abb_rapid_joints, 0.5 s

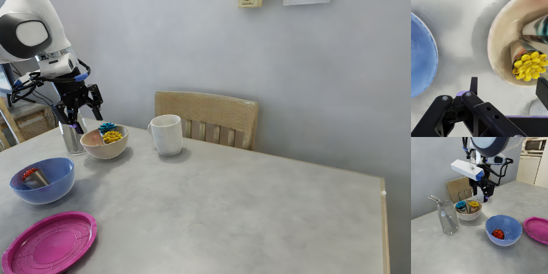R joints 32 42 -20 -86 10 132 97, 717 191 143, 14 -6 -99, 99 4 14, 70. Camera 283 -465 431, 76 46 -45, 49 -87 -8
MoveAbsJ [32.4,41.6,-20.3,-86.4,10.2,132.4,97.2], vmax, fine, tool0;
g_MoveTo 69.5;

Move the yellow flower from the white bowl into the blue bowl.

MoveAbsJ [28.6,49.8,-19.8,-71.7,12.8,125.8,100.6], vmax, fine, tool0;
g_MoveTo 69.1;
